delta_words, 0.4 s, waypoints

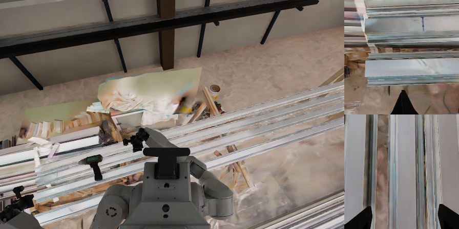R -275 1244 500, -49 86 -15, -30 -1 95, 67. L -858 1216 163, -16 81 57, 96 0 27, 0. Camera 2291, 1 84 54, 100 -1 0

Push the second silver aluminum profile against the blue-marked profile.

R right 3 down 1 away 3 cw 1 open 1 L left 25 up 1 near 15 tipaway 0
